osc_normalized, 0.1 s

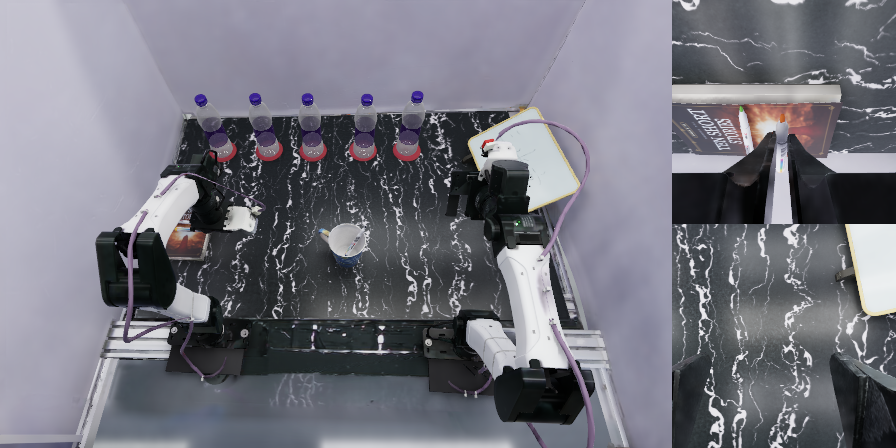R 276 -296 227, 81 2 -59, 2 -100 0, 90. L 246 345 93, 6 0 -100, -100 5 -6, 9. Camera -214 -38 958, 49 5 -87, 6 -100 -3

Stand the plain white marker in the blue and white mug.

[0.000, 0.000, 0.000, 0.000, 0.000, 0.000, -1.00, -0.002, -0.063, 0.018, -0.044, -0.015, 0.015, 1.00]
